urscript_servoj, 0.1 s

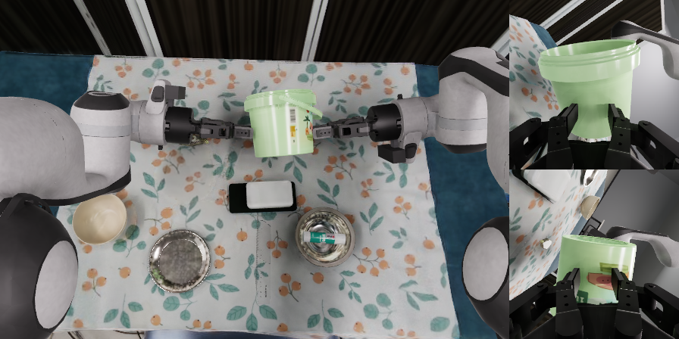R joints -13 47 0 -92 69 80 51, 601 -137 173, -15 98 -9, -54 -1 84, 38. L joints -2 40 5 -106 -88 90 44, 593 19 174, -2 -100 -7, -54 -5 84, 38. Camera 257 -8 834, 36 0 -93, 4 -100 1
servoj([-0.2314, 0.8194, 0.0019, -1.6066, 1.2112, 1.3962, 0.8877]) # right
rq_move(140) # right
servoj([-0.0384, 0.6957, 0.0829, -1.8539, -1.5274, 1.5653, 0.7634]) # left
rq_move(141) # left

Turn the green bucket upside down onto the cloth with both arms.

servoj([-0.2842, 0.8495, -0.0088, -1.6068, 1.2399, 1.3252, 1.0995]) # right
servoj([-0.0710, 0.6958, 0.0261, -1.8979, -1.6295, 1.6088, 0.5636]) # left
